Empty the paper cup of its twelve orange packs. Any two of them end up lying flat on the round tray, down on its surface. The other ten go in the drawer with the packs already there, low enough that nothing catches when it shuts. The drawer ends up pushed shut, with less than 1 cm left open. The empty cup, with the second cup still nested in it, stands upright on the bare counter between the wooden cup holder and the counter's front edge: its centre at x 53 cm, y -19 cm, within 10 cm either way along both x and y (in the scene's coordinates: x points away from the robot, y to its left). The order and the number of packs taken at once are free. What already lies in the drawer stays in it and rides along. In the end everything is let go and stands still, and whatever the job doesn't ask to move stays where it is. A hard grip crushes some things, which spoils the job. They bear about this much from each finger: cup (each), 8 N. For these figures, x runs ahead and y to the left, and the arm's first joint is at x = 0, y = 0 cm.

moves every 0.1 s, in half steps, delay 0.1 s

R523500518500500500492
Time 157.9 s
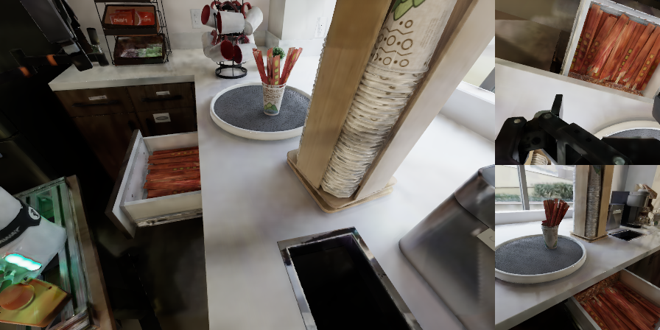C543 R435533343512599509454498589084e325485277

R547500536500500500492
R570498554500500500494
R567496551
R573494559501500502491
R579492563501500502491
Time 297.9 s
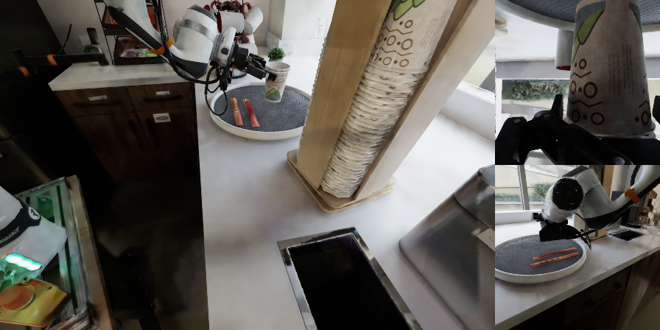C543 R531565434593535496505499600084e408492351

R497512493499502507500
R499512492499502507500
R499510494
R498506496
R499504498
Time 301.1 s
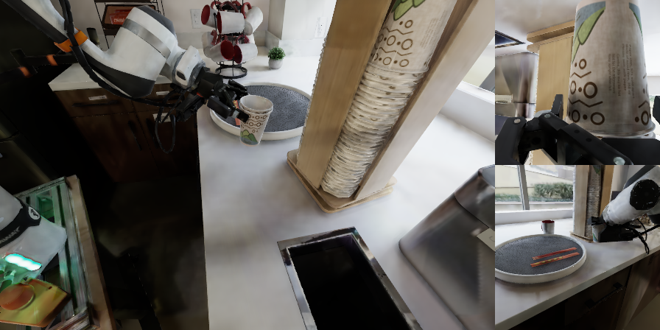C543 R510570370586542472530502595084e388470321

R476484403504514489500
R476492403504514489500
R481494419501512488500
R488516440501508488500
R495538460501506488500
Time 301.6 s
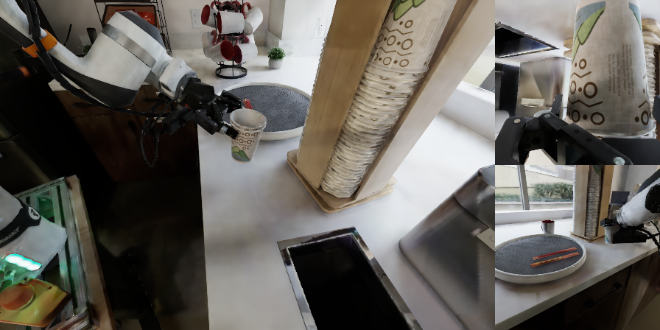C543 R504572354584542465538502593084e384468315

R503554477503504488500
R511558486501502488500
R519544494501502488500
R523532496501502488500
R524524500501502488500
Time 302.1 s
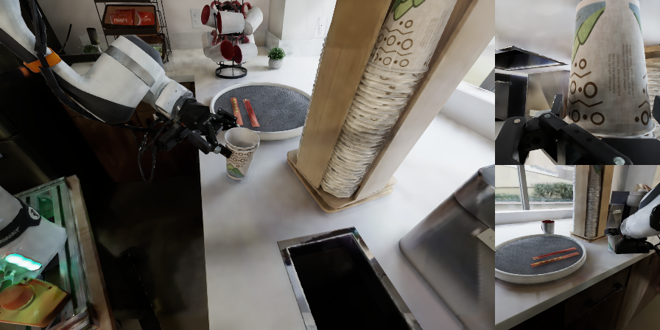C543 R501583350583542464539502592084e387469318

R527510501501502488500
R524508504501500488500
R522506505501500487500
R521506508501500487500
R517504508501500487500
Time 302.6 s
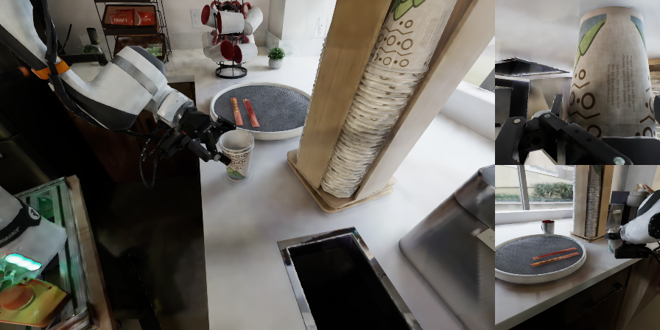C543 R500588349583542463540502592084e389470321

R514504511501500488500
R510502513503500488500
R508500514502500486500
R510496513501500487500
R511492510501498487500
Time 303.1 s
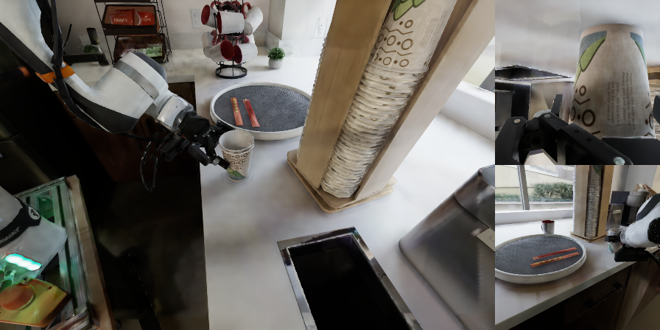C543 R499591349583543463540502592084e391471322

R513490509501498487500
R515486509501498488500
R517486508501500488500
R517486508501500488500
R514488507501500488500
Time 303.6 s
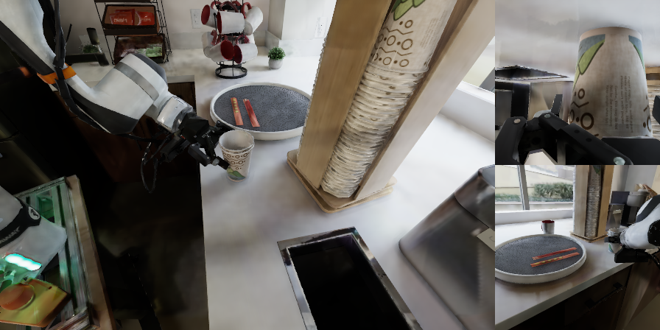C543 R499591349583541463540501592084e391471323

R512492508501500493500
R509498505
R508500503
R506500499
R504500498
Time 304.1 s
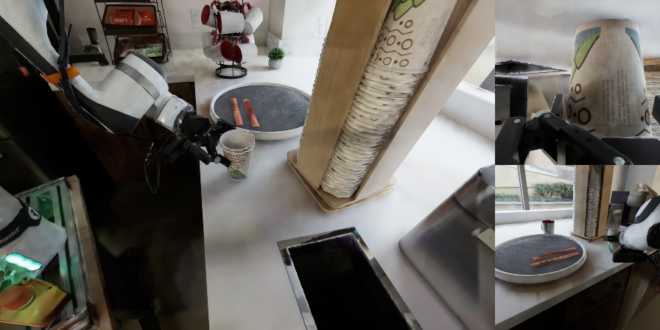C543 R501590351585538463540499592084e392472324

hold
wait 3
R494500501
R487500501
R475500503
R464500503
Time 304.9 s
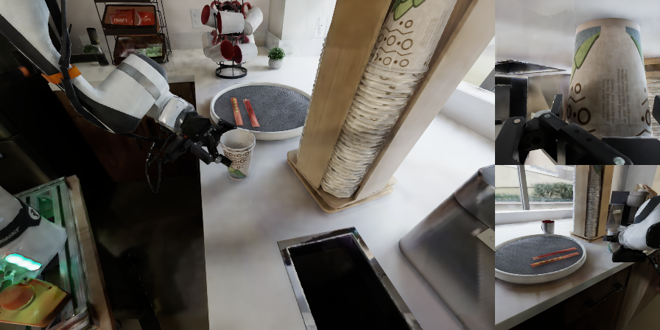C543 R501590351585538463540499592084e392472324

R437496511
R415490516
R423486513
R425442514
R432400509
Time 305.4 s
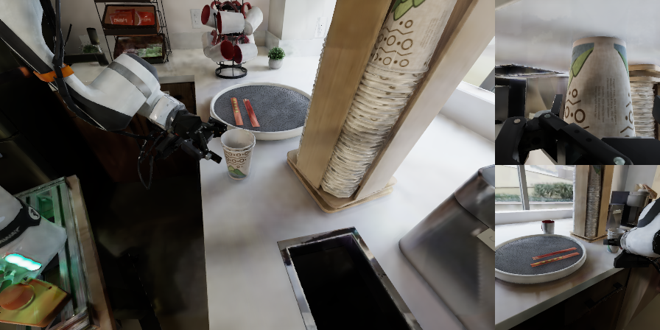C543 R493591356586538465538500592084e388471324

R433362508
R432340509
R442376498
R454424486
R465468476
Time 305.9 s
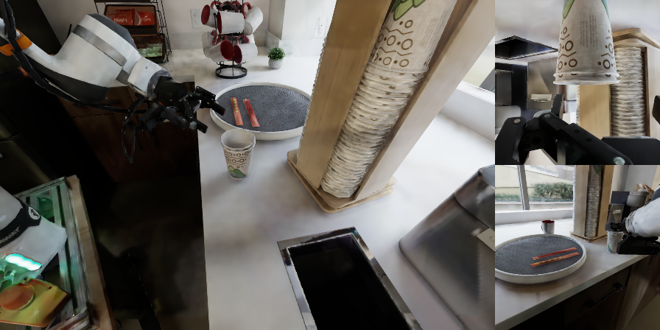C543 R486570362586537465539497592084e377467313

R475494474495502504500
R479500479495502504500
R481498482495502504500
R485494487
R489492490
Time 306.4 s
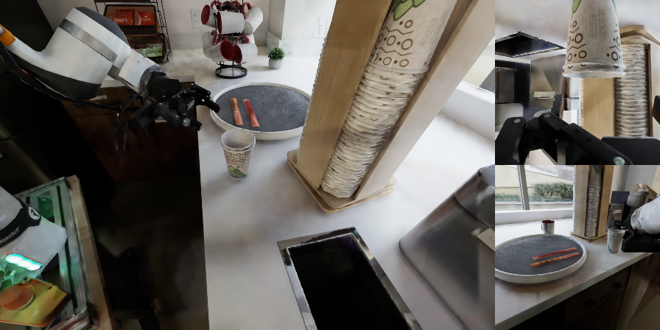C543 R483568359585538464539498592084e373467309

R495492494
R499496494
hold
hold
R503504503
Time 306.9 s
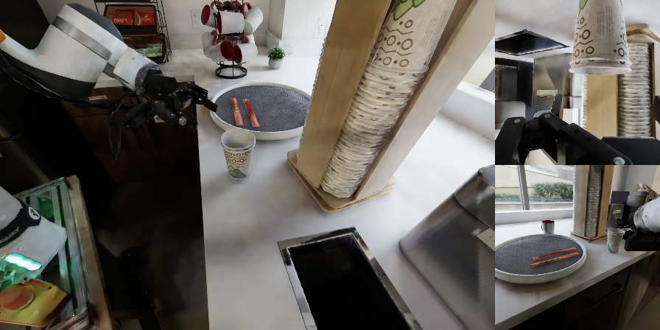C543 R482567358585538463540499592084e371466307

R502504505
R502504505
R502504505
R502504504
R502504504
R502504504
R502504504
R502504504
R502502504
R502502504
R504500505
R504500505
R504500505
R502500504
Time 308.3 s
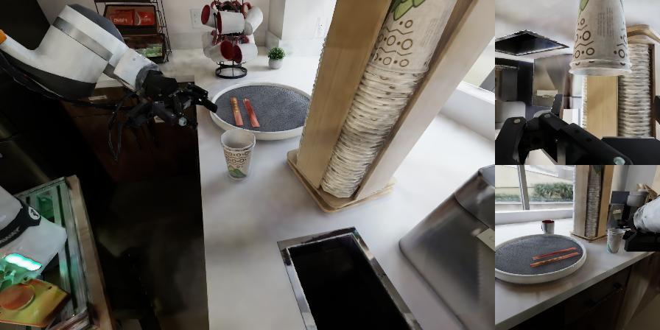C543 R482567358585538463540500592084e372466307

hold
hold
hold
hold
hold
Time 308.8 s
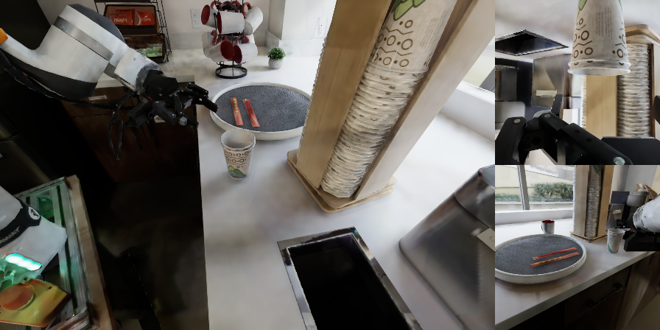C543 R482567358585538464540500592084e372466307

done
